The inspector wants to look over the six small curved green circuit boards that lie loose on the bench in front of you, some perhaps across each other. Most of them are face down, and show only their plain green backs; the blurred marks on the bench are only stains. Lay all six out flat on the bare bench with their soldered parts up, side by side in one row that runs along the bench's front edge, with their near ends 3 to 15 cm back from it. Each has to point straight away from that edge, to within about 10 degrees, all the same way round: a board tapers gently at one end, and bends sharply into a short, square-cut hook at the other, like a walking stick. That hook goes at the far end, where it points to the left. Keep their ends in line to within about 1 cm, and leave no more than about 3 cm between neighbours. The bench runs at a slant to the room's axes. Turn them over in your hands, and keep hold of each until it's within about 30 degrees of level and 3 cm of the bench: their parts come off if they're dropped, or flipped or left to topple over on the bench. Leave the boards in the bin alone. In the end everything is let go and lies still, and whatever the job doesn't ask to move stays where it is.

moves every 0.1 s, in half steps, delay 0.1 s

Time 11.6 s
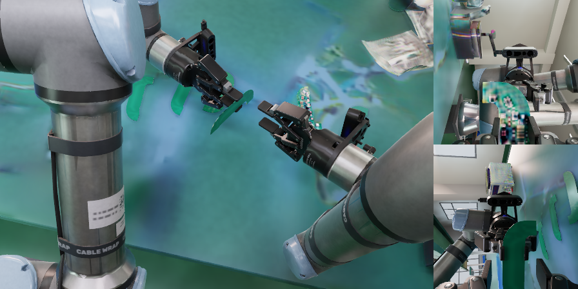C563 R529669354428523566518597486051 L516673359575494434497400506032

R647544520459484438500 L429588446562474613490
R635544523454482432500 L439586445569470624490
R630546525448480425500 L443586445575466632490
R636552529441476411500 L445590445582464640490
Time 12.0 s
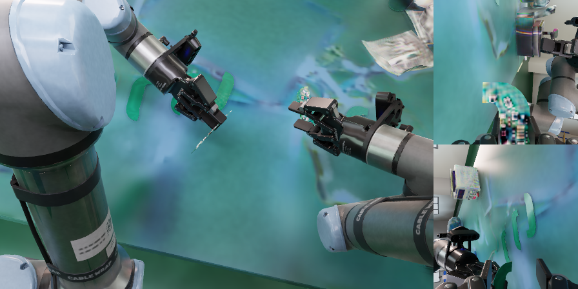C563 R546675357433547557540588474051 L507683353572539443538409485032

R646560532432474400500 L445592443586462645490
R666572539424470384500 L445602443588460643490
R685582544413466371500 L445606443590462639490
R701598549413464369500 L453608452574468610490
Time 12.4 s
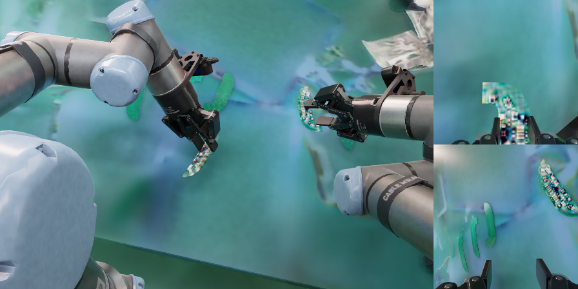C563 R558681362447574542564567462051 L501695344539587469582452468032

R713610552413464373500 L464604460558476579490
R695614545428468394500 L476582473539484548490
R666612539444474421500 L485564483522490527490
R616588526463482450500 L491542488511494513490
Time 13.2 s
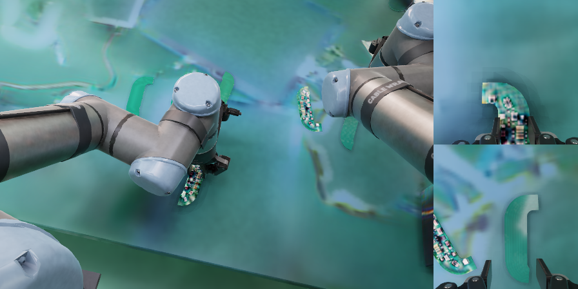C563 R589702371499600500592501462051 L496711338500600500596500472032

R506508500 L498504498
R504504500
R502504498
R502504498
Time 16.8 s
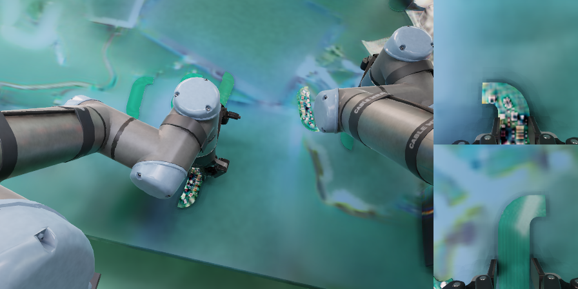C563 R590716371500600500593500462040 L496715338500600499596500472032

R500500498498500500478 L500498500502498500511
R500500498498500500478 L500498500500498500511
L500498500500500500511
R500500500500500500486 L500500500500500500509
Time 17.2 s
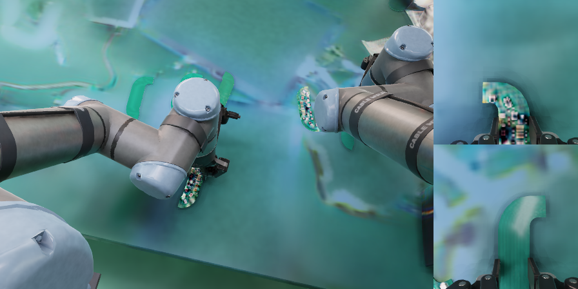C563 R591716371500600500593500462032 L496714338500600500596500473040

R500500500500500500486
R500500502500500500486
hold
R498510498
R498498498 L500488502
R496488496 L500478502
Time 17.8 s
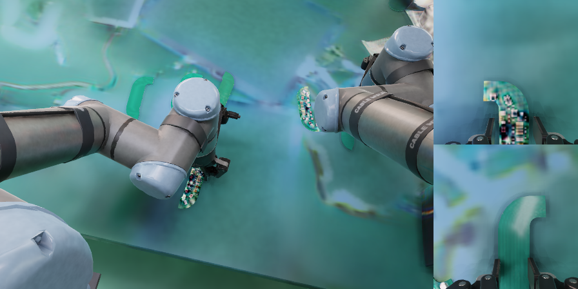C563 R591716371500600500593500462032 L496714338500600500596500473044

R500500500 L500500500
L500500500
R502510502 L500506500
R502510502 L500506498
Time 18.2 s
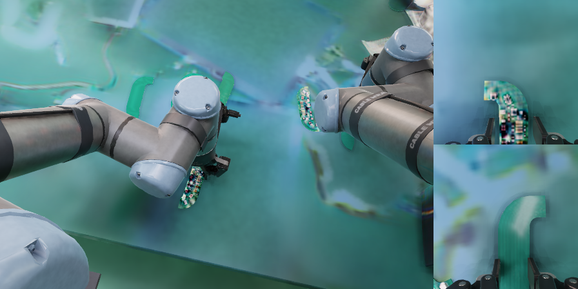C563 R591716371501600500593500462032 L496713338500600500596500473044

R500510502 L500504498
R500510500
R500510500
R502510500
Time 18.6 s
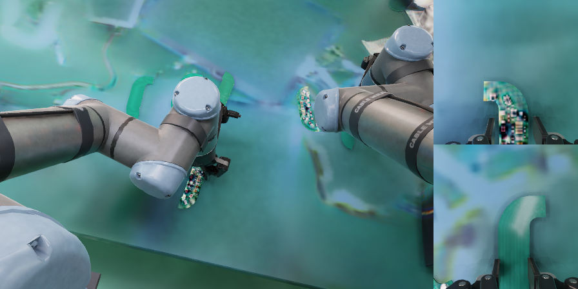C563 R591716372500600501593500462032 L496714338500600500596500473044

R500498498 L498490500
R498488498 L500478502
R469448490500502504490 L505438520489502487500
R441408483502502506490 L510400540480502473500
R394376474514512531490 L519384557459506444500
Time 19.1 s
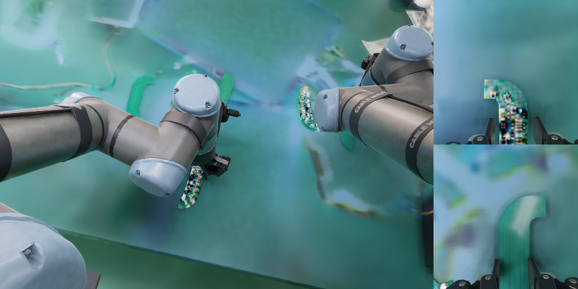C563 R590715371500600501593500462032 L496711339501600498596498473044

R358356468527522557490 L524378567441508417500
R338362465539532584490 L526386573426508396500
R328370463550540605490 L528394575417508380500
R334384465552544615490 L528402579413506375506
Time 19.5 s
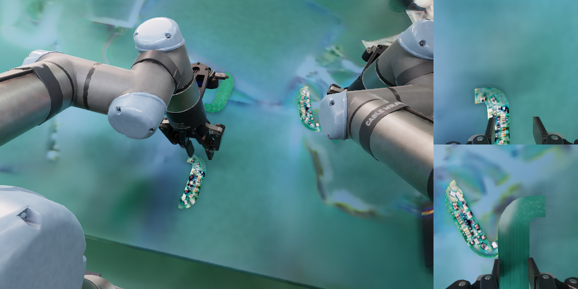C563 R575700368481598511587522456032 L499699345528592474590465473044

R344392465555544619490 L529406583411506373506
R358402466552542613490 L529410587411504375507
R368410463548538608490 L529414589413504377507
R368416461546536602490 L535412596415502382500
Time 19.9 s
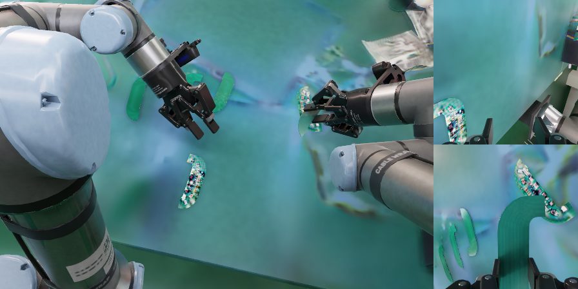C563 R556688366445575538557566452032 L503688352564551443558419493049

R363418457546534600490 L542412602420502388500
R341412451543532594490 L555414593435500411500
R321404442541530592490 L569418582450500433500
R318404440532524576490 L563436557468498456500
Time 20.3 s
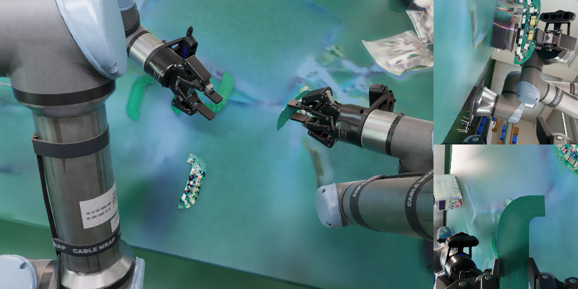C563 R544681364432548555528587458032 L507678362574501433519404520051

R320406438525518563490 L552456533481498475500
R353420444517512547490 L535474516491498488500
R393438456510506532490 L520486507496500494500
R436462471505502518490 L510492503
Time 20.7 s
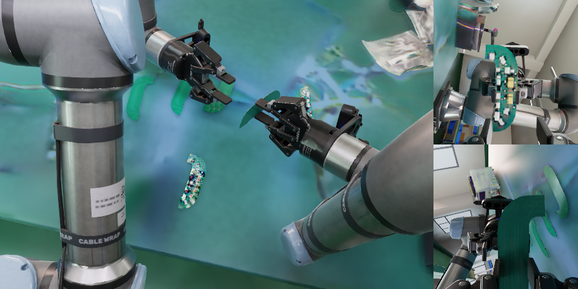C563 R524672358428524565503595468032 L514672367574483434506405531051

R465478486503502510490 L504496502
R482490493
R490494497
R494498498
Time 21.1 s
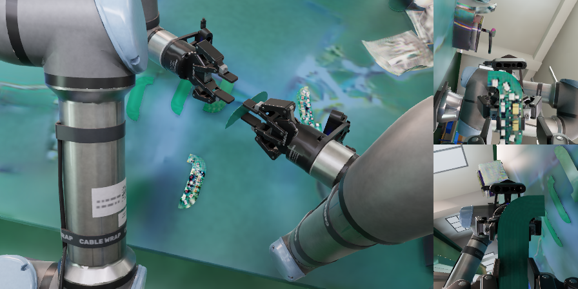C563 R519669356427519566497595469032 L515671367573482434505405531051

R496498498
hold
hold
hold
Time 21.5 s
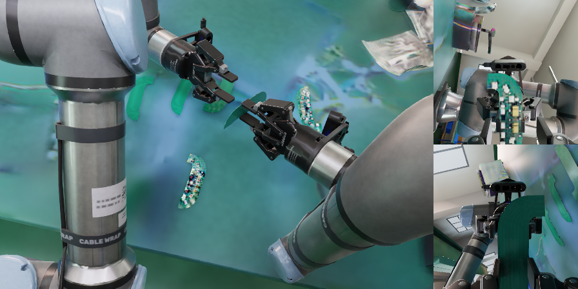C563 R518669355427519566496595469032 L515671367573482434505405531051

hold
L506500498
L510500493
L525496481502500502500
L538494470
L546490461
L550488457
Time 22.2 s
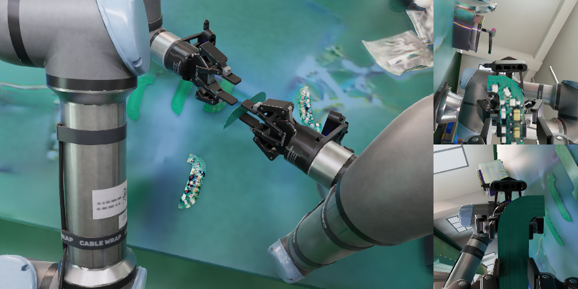C563 R518669355427519566496595469032 L517671366573483434505405531051

L546490461502500502494
L540490466502500500494
L529492474502500500491
L519494483502500500491
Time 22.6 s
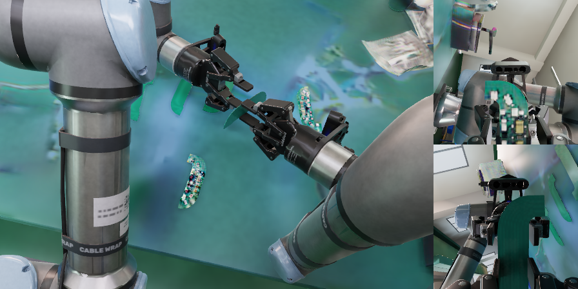C563 R518668355427519566497595469032 L522670361573483434506405530049

L511496489502500500488
L508498496500500500490
L504498498500500500475
L504498500500500500475
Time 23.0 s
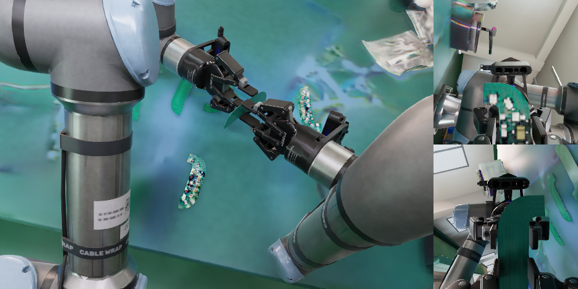C563 R518668355427519566497595469032 L524670360573484434506405530039

L502498500500500500480
L500498500500500500482
L500500500500500500485
L500500500500500500485
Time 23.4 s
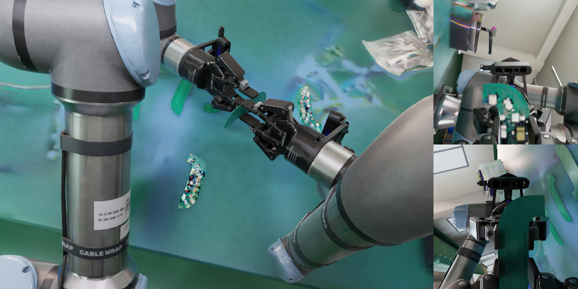C563 R518668355427519566497595469032 L524670359573484434506405530032

R500500500500498500519 L500500500500500500485
R500500500500498500519
R510498495500498500519 L490502507
R519498489500500500519 L481506513
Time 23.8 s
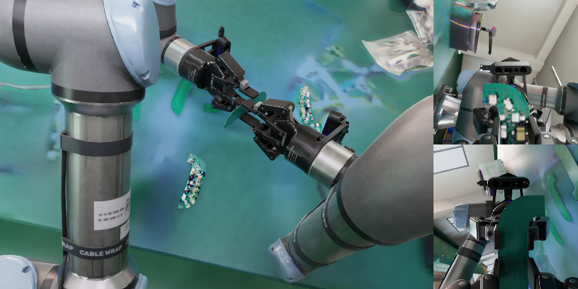C563 R518668355427519566497595469037 L524670359573484434506405530032

R562508501492508500509 L441524513507500510490
R601518512486516503500 L400544511513498517490
R622530537460542508500 L380564495532496544490
R629544559439566513500 L371576477552492569490
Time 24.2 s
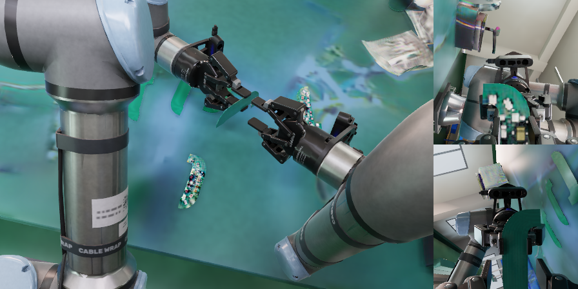C563 R524669356429520567495594467051 L519672361574487434509404528032

R618548570419586516500 L380582465567490592490
R606552572407600519500 L390584458580486608490
R590550565403606519500 L399584455587484617490
R581548560403608519500 L405582455593482625490
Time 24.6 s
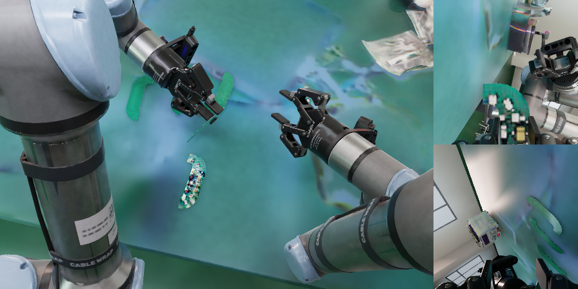C563 R538675364450539577475579444051 L505681356572528436540408504032

R573544554403608519500 L405586455597480629490
R567542552403608519500 L407588453601480631490
R565542553401610519500 L407596451599480627490
R563544553397612520500 L407604449597482621490
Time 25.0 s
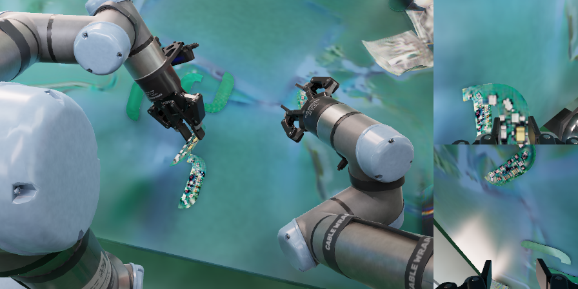C563 R547681371478567571443550435051 L494692349544581461580445477032

R567548556395616520500 L421606456577484592490
R569552558391620520500 L436606461558488565490
R572566566391618520500 L457584474536492538490
R574578574393616520500 L473564483519496521490
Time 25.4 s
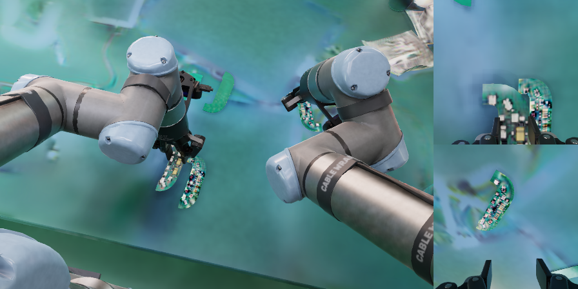C563 R553687379497591542414520452051 L484705343507600493596492472032

R566588568417590515500 L483542489509498512490
R558594563438566509500 L492526494504498506490
R540580544462540506500 L494514496
R528564529480522503500 L496508498
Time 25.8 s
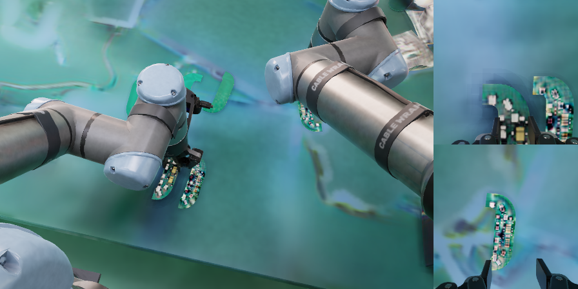C563 R561697387501600506401501486051 L482711342500600500596500473032

R515542515490512501500 L498504498
R508526508496506500500 L498504498
R504514504
R502508502
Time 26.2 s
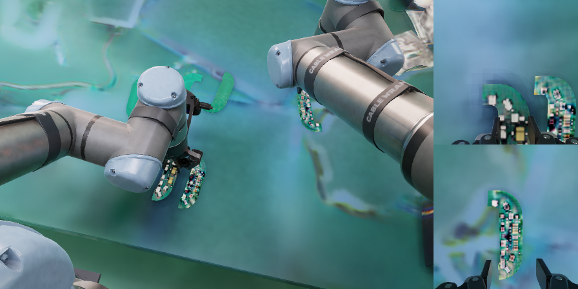C563 R563703390500600500400500493051 L482711341500600500596500473032

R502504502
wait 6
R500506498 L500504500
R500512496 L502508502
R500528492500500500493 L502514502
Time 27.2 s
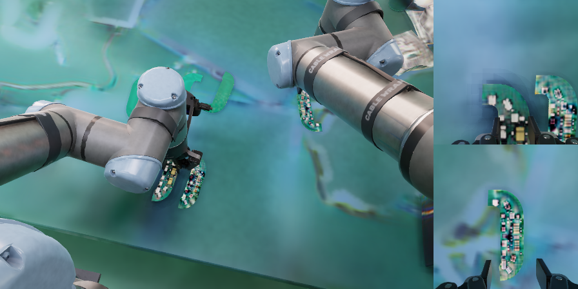C563 R564703390500600500400500494051 L482712341500600500596500473032

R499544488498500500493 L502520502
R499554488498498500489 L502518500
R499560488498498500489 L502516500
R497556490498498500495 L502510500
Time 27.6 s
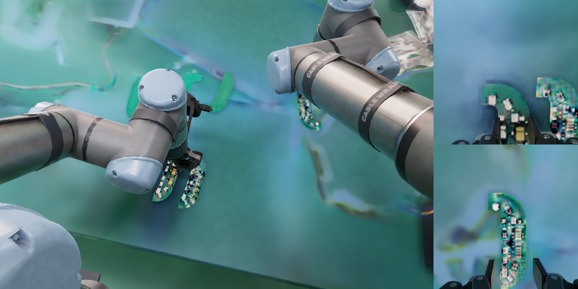C563 R564708390500600500400500494044 L482714342500600500596500473032

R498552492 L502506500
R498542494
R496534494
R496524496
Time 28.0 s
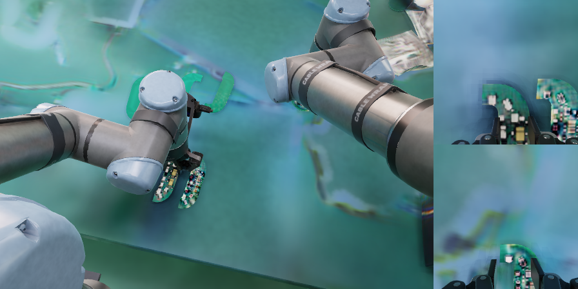C563 R564714389500600500400500493040 L482715342500600500596500473032

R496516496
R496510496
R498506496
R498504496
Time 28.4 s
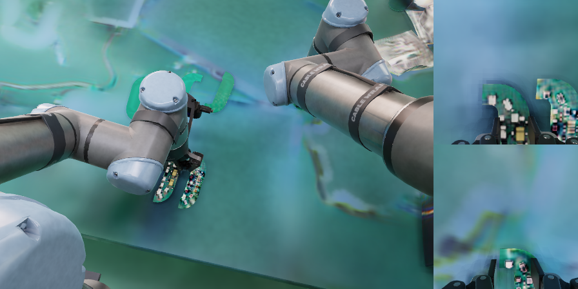C563 R564716389500600500400500493040 L482715342500600500596500473032

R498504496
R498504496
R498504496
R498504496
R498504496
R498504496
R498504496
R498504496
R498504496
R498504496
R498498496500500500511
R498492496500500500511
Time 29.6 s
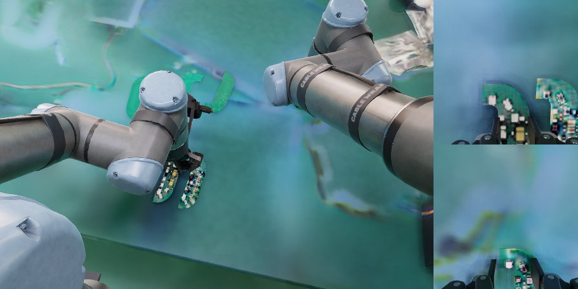C563 R564716389500600500400500493040 L482715341500600500596500473032

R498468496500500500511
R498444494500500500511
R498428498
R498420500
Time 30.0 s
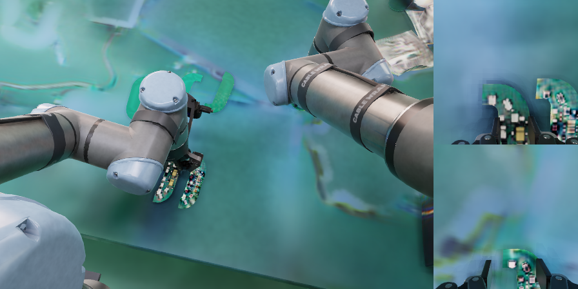C563 R564713388500600499400500493051 L482715342500600500596500473032

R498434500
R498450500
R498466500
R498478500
